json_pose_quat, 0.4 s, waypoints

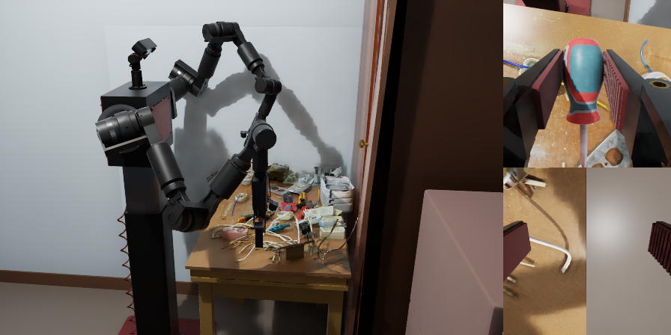R 443 -436 113, 1 0 -100, -1 -100 0, 86. L 308 168 161, -39 5 -92, -9 99 9, 31. Camera 551 -1776 847, -10 93 -34, 99 10 0
{"right": {"position": [0.443, -0.436, 0.113], "rotation": [0.001, 1.000, -0.004, 0.007], "gripper": 0.086}, "left": {"position": [0.308, 0.168, 0.161], "rotation": [0.199, 0.054, -0.978, -0.037], "gripper": 0.031}}

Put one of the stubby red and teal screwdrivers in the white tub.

{"right": {"rotation": [0.000, 1.000, -0.004, 0.007]}, "left": {"position": [0.373, 0.144, 0.150], "rotation": [0.159, 0.252, -0.954, -0.028], "gripper": 0.000}}
